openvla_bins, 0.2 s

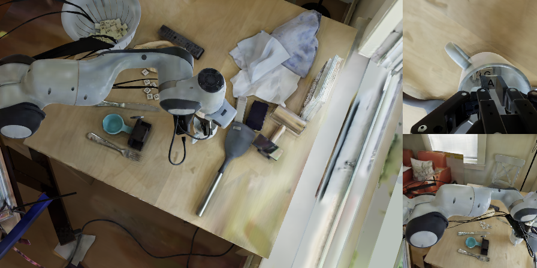R 8 -35 1386, -4 30 95, -15 -95 29, 17. Camera 1395, 1 -29 -96

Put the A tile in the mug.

128 129 131 128 128 128 9
